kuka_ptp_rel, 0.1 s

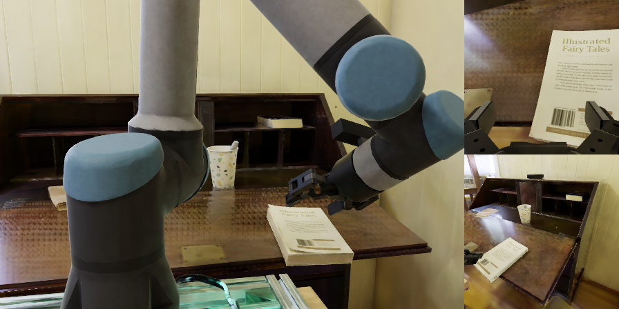R joints -296 -86 133 -92 -57 -131, 143 -318 66, 74 30 -60, 15 -95 -28, 85. Camera -480 -62 280, 97 -17 -18, -18 -98 0

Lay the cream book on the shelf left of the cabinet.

PTP_REL {A1 -2.77, A2 1.94, A3 -0.34, A4 1.83, A5 2.27, A6 3.54}
GRIP(84.6)
